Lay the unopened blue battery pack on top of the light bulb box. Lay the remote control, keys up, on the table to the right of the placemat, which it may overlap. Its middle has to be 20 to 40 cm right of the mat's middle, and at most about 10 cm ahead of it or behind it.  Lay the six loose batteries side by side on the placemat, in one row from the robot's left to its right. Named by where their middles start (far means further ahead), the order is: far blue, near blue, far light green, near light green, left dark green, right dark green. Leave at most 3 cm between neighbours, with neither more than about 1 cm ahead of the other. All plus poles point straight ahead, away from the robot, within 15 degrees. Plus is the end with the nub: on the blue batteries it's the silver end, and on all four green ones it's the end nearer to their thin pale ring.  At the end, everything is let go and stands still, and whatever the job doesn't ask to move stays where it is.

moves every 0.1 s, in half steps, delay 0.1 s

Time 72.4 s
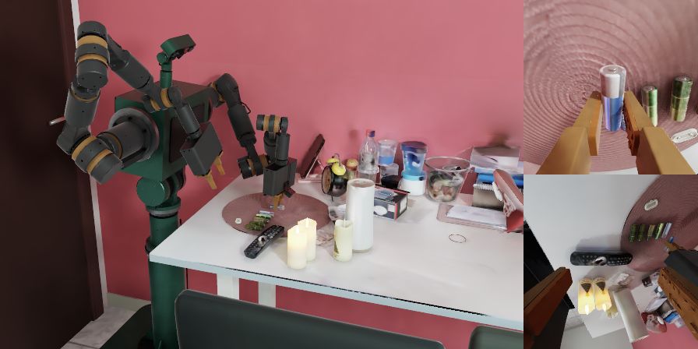C520 R469652659537591517528471592060e406545593 L512694708490599504451499413013e507672764

L482498528506480511490e534494530
L483498529507482508490e531494527
L484496527507486508490e528494524
L486496522505488507490e522494520
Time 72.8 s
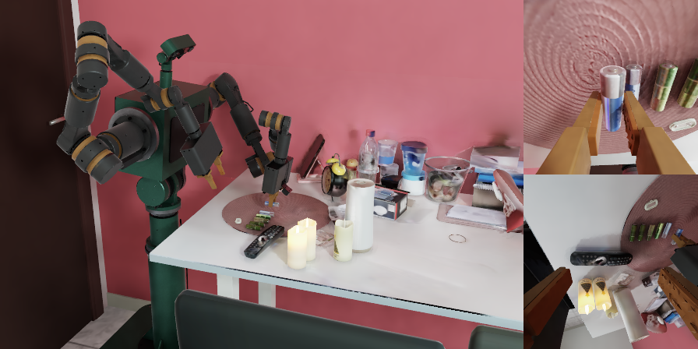C520 R469652659537591517528471592060e406545593 L508694714482598507462500407013e513671769

L491496518504490505490e516496516
L496498512503494503490e510496509
L498500505e505498502
hold
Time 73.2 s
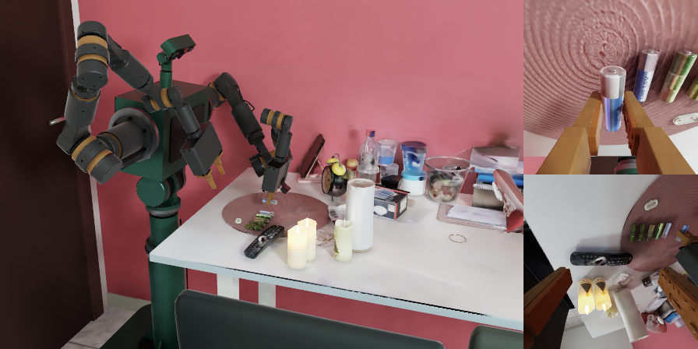C520 R469652659537591517528471592060e406545593 L507693716480598507467500406013e515671771

hold
hold
hold
hold
hold
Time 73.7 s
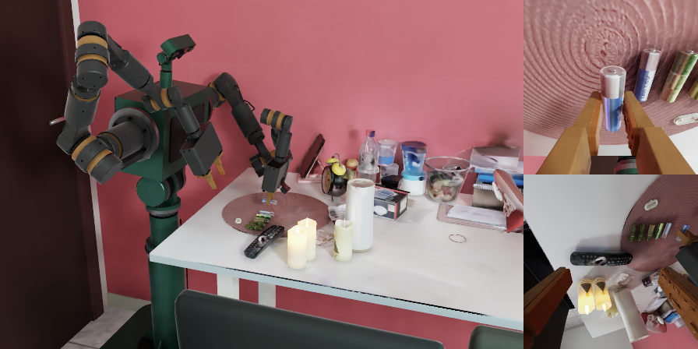C520 R469652659537591517528471592060e406545593 L506694716480598508467501406013e515671772

hold
L497510499
L495520498
L497524499
L497526499
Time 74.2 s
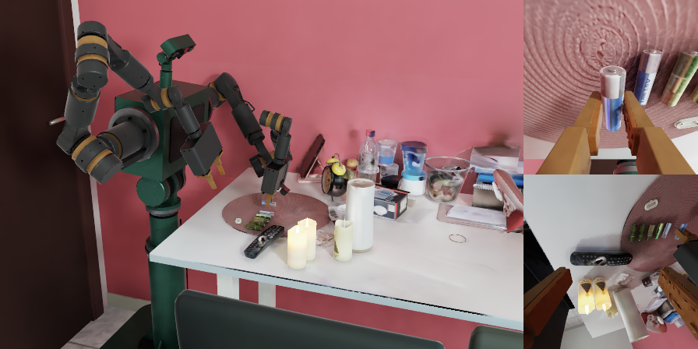C520 R469652659537591517528471592060e406545593 L506697716480598507467500405013e514673772

L498520501e478520493
L501514502e475520490
L495510498
L497506499
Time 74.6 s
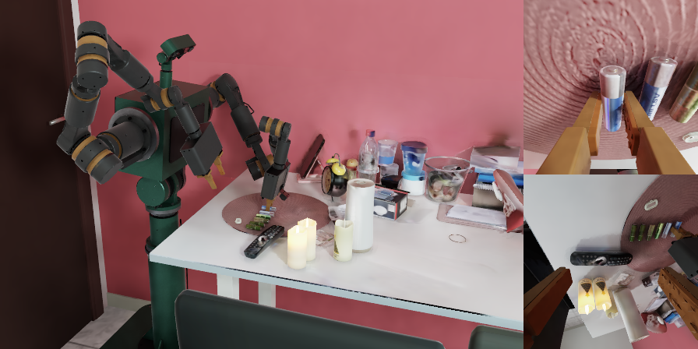C520 R469652659537591517528471592060e406545593 L506700716480598507467501405013e512675772

L500504500502502499514
L501502502502502499508
hold
hold
